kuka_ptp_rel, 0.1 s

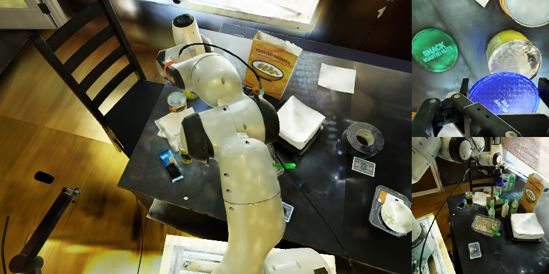R joints 20 58 1 -65 -9 129 47, 753 262 128, 14 -6 -99, 35 94 -1, 82. Camera 8 126 1035, 46 6 -89, 12 -99 0

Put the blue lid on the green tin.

PTP_REL {A1 0.43, A2 0.88, A3 0.05, A4 0.86, A5 -0.09, A6 0.01, A7 0.51}
GRIP(71.2)
